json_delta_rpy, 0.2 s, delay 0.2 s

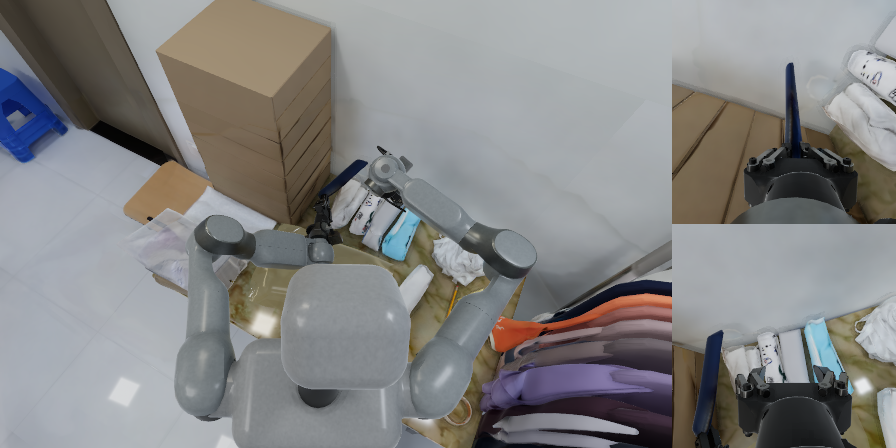R 637 -214 270, 41 -15 -90, -65 -74 -17, 77. L 692 -5 188, 97 -9 -22, -24 -34 -91, 13. Camera -103 -16 1359, 50 -2 -87, 0 -100 2

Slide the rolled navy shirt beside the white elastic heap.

{"right": {"position": {"x": 13.4, "y": 26.5, "z": 3.8}, "rotation": {"roll": 0.4, "pitch": -0.1, "yaw": -4.2}}, "left": {"position": {"x": -3.1, "y": -6.5, "z": 8.4}, "rotation": {"roll": 5.0, "pitch": -5.5, "yaw": -3.3}, "grip": 0.00}}
